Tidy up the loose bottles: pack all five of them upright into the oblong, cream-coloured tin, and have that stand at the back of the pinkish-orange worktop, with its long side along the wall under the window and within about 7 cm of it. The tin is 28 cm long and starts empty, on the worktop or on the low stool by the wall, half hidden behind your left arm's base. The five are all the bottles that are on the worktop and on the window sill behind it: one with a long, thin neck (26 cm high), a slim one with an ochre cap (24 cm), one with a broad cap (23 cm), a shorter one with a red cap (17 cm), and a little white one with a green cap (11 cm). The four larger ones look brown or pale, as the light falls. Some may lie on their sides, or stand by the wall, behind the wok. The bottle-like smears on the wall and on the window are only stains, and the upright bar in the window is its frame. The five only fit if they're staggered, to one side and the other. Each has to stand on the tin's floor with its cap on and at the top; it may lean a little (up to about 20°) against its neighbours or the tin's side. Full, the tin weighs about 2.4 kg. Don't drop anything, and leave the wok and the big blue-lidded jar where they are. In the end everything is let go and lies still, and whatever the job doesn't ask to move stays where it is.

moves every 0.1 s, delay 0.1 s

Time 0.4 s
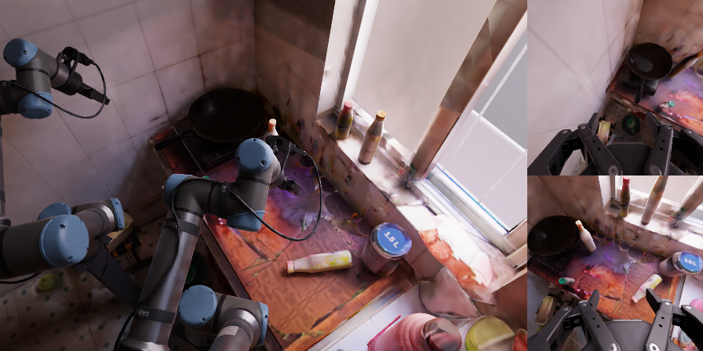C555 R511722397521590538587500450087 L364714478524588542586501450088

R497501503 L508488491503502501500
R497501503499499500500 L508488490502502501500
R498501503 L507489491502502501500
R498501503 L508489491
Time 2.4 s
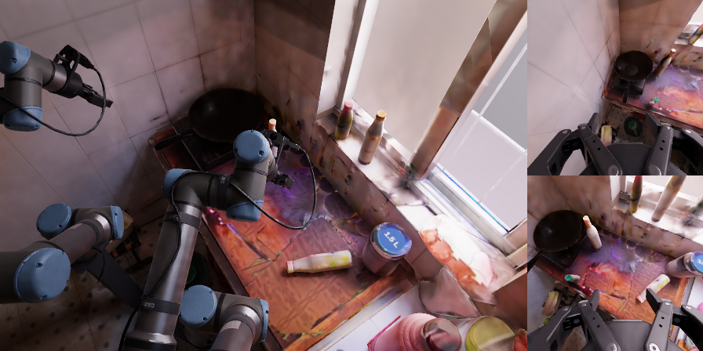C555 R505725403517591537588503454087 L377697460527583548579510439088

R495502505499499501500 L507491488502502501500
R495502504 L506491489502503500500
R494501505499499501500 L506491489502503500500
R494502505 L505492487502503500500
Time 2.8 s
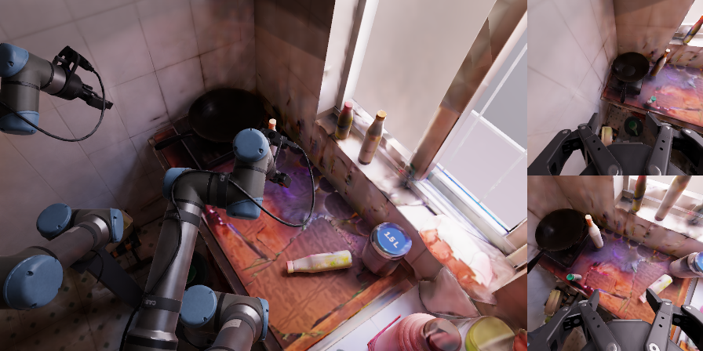C555 R504725405516592536589503454087 L379694456528582549577512437088

R494502506499498501500 L506492486502503500500
R494502505 L505491487
R493502506499498502500 L506491487502503500500
R493502506 L506492486502503501500
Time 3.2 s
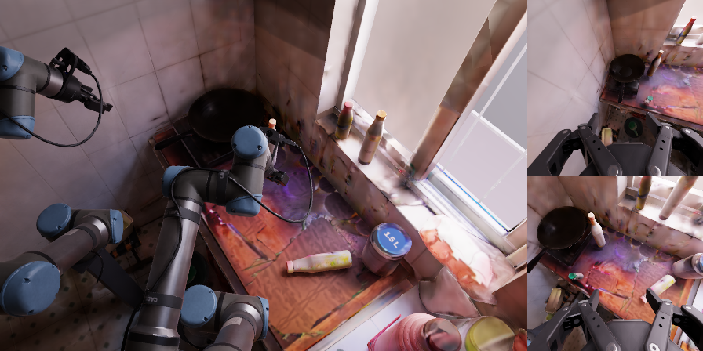C555 R502726406514592535590503456087 L381691451529581550575513435088

R493502506 L506492486502503501500
R494502505500499501500 L506492488
R494503505 L505492488501502500500
R493503506499498502500 L505493487501503500500
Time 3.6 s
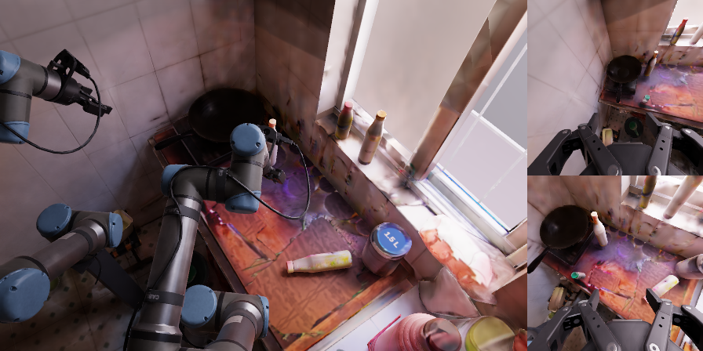C555 R499727408512593535590505457087 L383688446530581551573515433088

R492503506 L504493486502504500500
R492503507499499501500 L504493485502503500500
R492503506499499501500 L504493485502503500500
R493503507 L505493485501503500500
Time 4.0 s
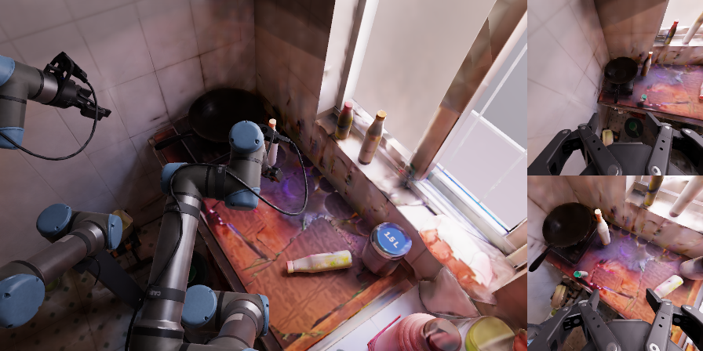C555 R497728410510593534591505458087 L385686441533580551570516430088

R492503506499498502500 L505493486502503500500
R492502506 L504493486501503500500
R492502507499498501500 L503493486502503499500
R491502508499499501500 L503493486501503499500
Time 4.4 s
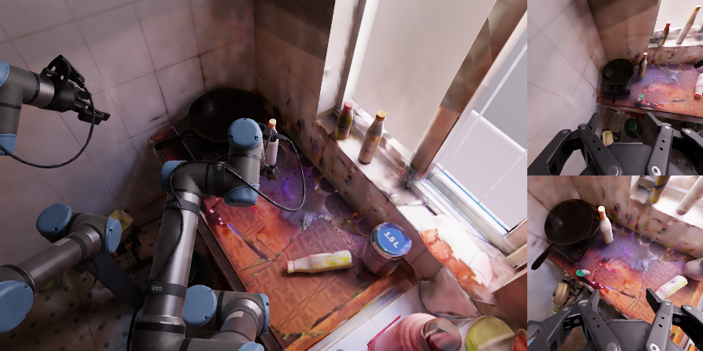C555 R494729412508594533591507460087 L386683436535579551567517428088

R490503508499499501500 L503494485502503500500
R489504507499499502500 L503494485501504500500
R490503507499498502500 L503494485501504500500
R490504507498498502500 L503493485501504500500
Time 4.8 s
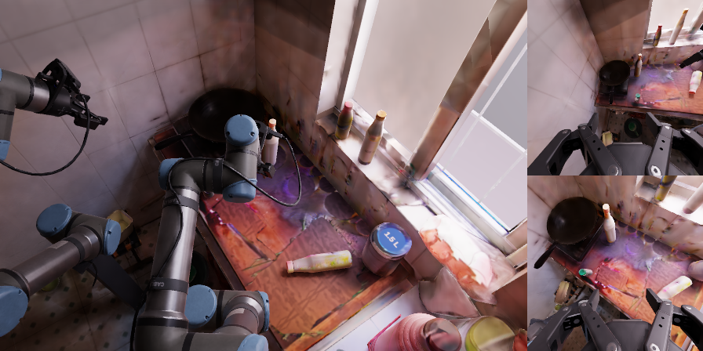C555 R490731415505595531592508461087 L388681430538577551563518425088

R490503508 L503494485502503500500
R490503507499499501500 L502494487502503500500
R490503507499498501500 L502495486501503499500
R489504507 L501495485501504500500
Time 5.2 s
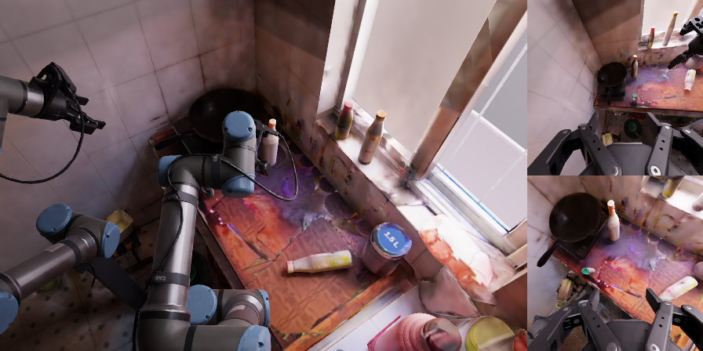C555 R487732417503595530592508463087 L388679425540577551561519423088

R487504509498498502500 L501494484501504499500
R487504508 L501494485502504500500
R487504508498498502500 L501494485502503499500
R487504508 L501495484501504500500
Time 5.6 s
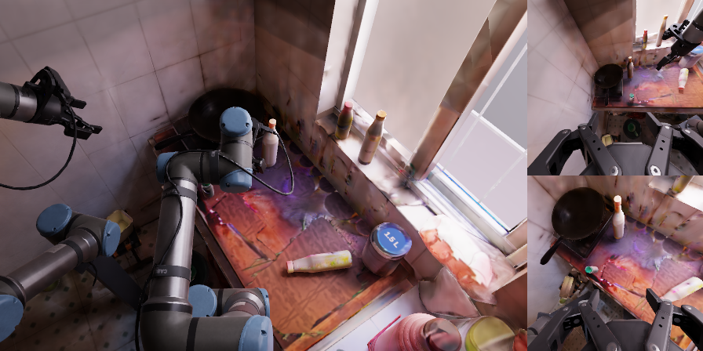C555 R482734420501596528593509464087 L389677420543575550557520420088

R488504509499498502500 L501494484501504500500
R488504508499498502500 L501495485501504500500
R488504507498498502500 L500495486501504499500
R487504508 L499495484501504499500
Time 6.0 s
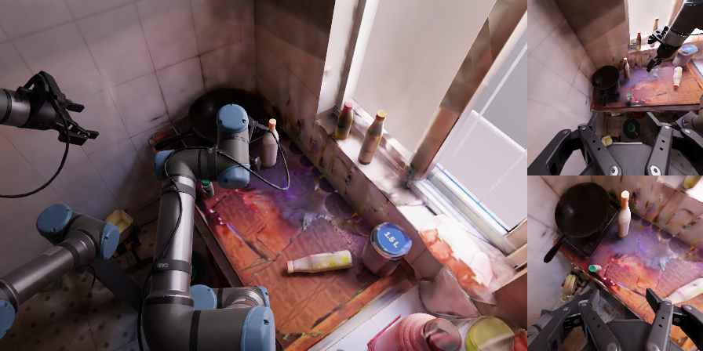C555 R478735423498596527594511467087 L389675414545575549553521418088

R486504508498499501500 L498495484501504499500
R486505508498498501500 L498496485501504499500
R486505508498498502500 L499495485501505499500
R485505508 L499496485501505499500
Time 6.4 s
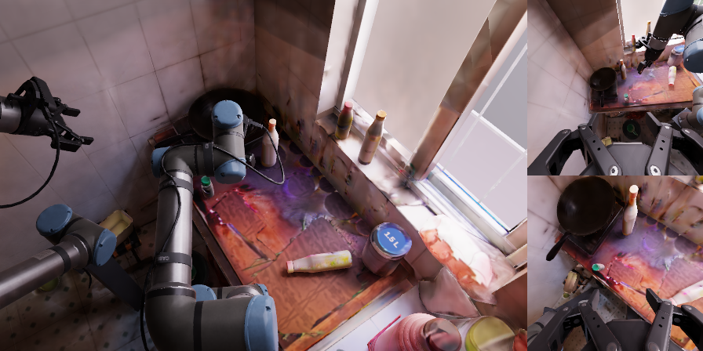C555 R473737426496597524594511468087 L388674408548574548549522416088

R485504508499498502500 L499495486501505499500
R486504508 L498496486501504499500
R486504508498498501500 L498496485501504500500
R486504508498499501500 L497496485500504500500
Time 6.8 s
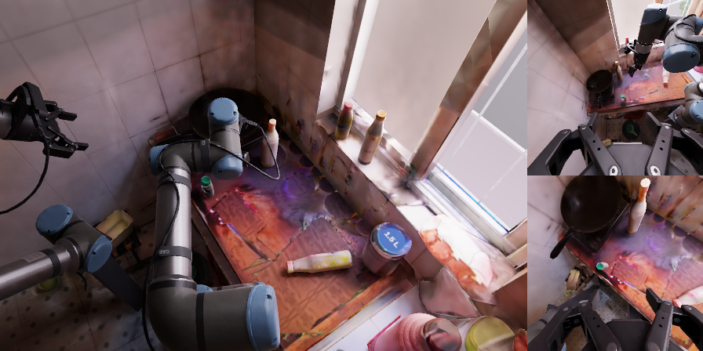C555 R468739428494597523594513470087 L388672403551573546545523413088

R485505507498498501500 L497495485501505499500
R485505507498498501500 L496496485501505499500
R485504507 L497497486501505499500
R486504507498499502500 L497497486500505500500
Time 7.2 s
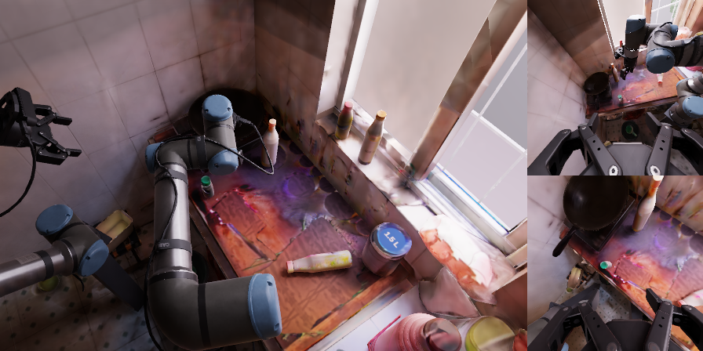C555 R463741431493598520595513471087 L387671397555572543539523411088

R486505507 L496496484501505499500
R486505507498498502500 L496496485501504499500
R485504507 L496497486501504499500
R485505506498498501500 L495497487500505500500
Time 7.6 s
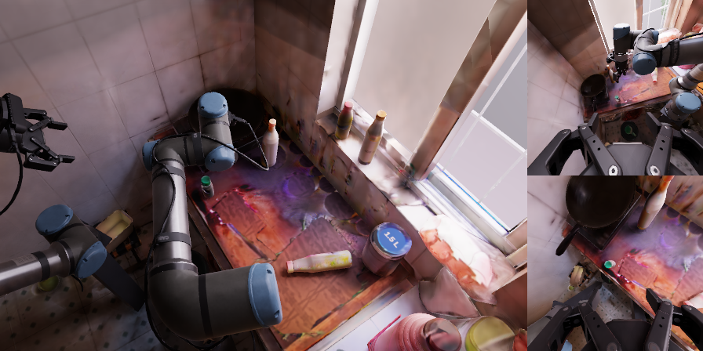C555 R458743433491598518595514473087 L385670392558571541535524409088

R485505507 L494497486500505500500
R485505507498499501500 L495497487501505500500
R485504507499499501500 L495497487501505499500
R485505506498498501500 L495497487501505499500
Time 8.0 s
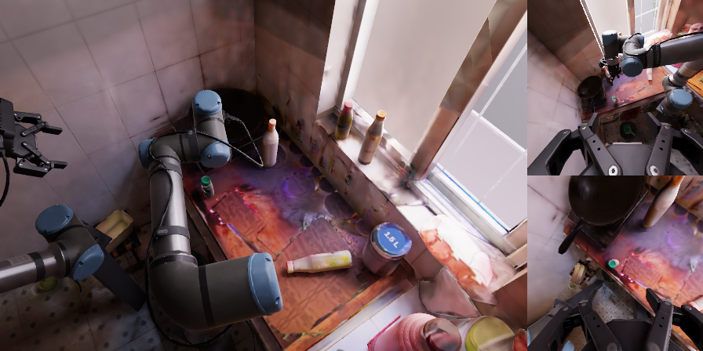C555 R453745435489598515595514474087 L383669387561570537529524407088

R485505506 L494497487500505499500
R485505506498499501500 L495497488500504500500
R485504506499499501500 L494497487500505500500
R485504506498499501500 L494498489501505500500
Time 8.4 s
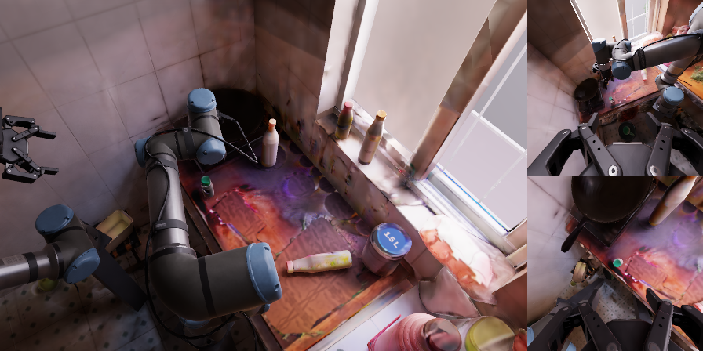C555 R448747437488598513596515475087 L381668382563570534523524406088

R485505506499498501500 L493498488501505499500
R485505506 L493497489501505499500
R485505506499499501500 L494498489500505499500
R484506505498499501500 L493498488500505500500
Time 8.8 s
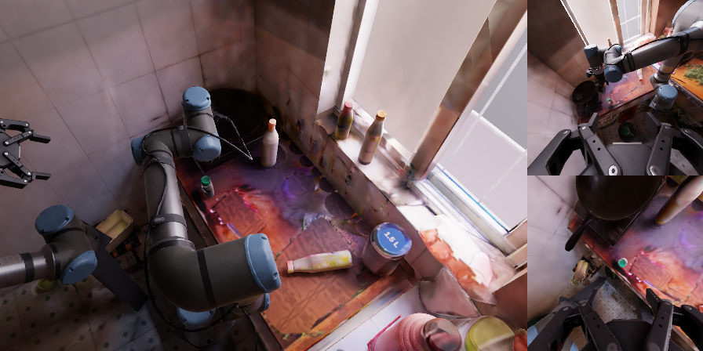C555 R443748439487599512596515476087 L379667378566569530517525405088

R484505506 L494498489500504499500
R485505505498499501500 L494498489500505500500
R485505506 L494498491500505499500
R485505505498499501500 L495498493500504500500
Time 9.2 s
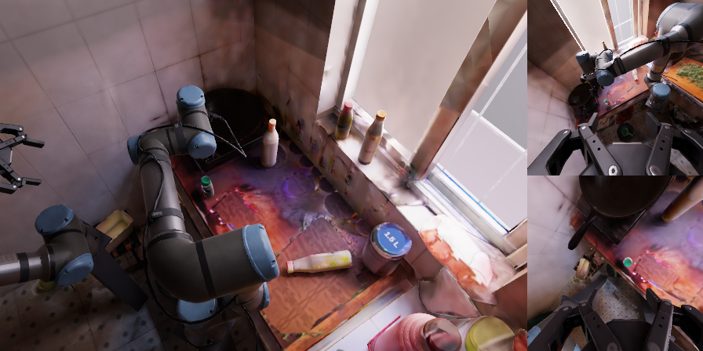C555 R438750441486599509596516477087 L376666374568569526511525404088

R484505505 L495499494500503499500
R484505505498498501500 L495499493500503500500
R484506505 L494499493500503500500
R485506505 L495499493501503500500
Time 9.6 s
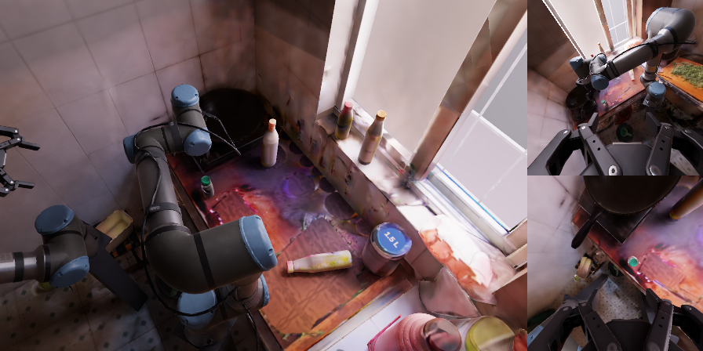C555 R432752443485599506596516478087 L375666372569569523508525403088

R485505504499499501500 L495499493501504499500
R485505504 L495499493500504499500
R485505504498499501500 L496499495500503500500
R485506505 L497499497
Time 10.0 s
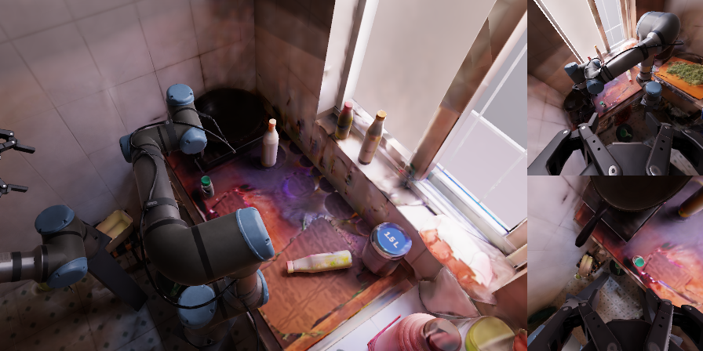C555 R427754444484599505596517479087 L373666369571568520503525403088

R484506505498499500500 L497499497500502500500
R484506504 L496499496
R484505504498499501500 L497499496500503500500
R485506504 L498500497
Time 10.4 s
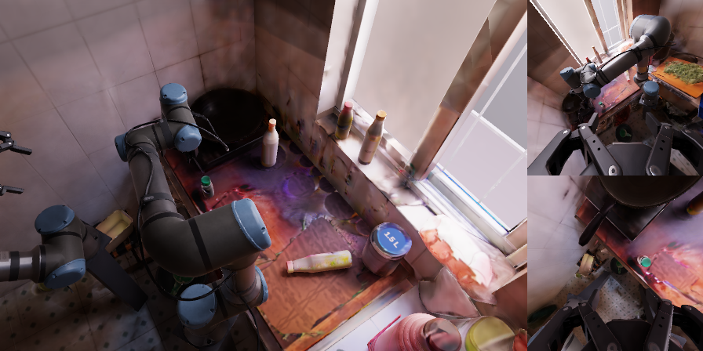C555 R422757446484599503596516479087 L372665368571568519501525403088

R484506505499499501500 L497499496500503500500
R485506504499499500500 L497500497
R485505504 L498499498
R485506504499499500500
